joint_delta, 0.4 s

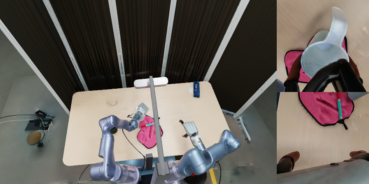R joints 22 -75 -17 -108 -75 96 -32, 311 -285 183, 28 43 -86, 93 9 35, 94, tips -9 77 137, -12 157 142, -21 86 87, -36 86 75, -51 88 65. L joints -95 -96 -6 -73 -3 40 77, 493 10 128, -11 1 -99, 75 -66 -9, 74, tips 31 79 127, 47 142 138, 39 78 83, 51 81 67, 66 79 55. Camera -162 50 1397, 57 -2 -82, -7 -100 -3

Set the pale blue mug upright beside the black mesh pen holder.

R500500500500500500500505t500500500i500500500 L600558522349626600464454t500500500i500500500
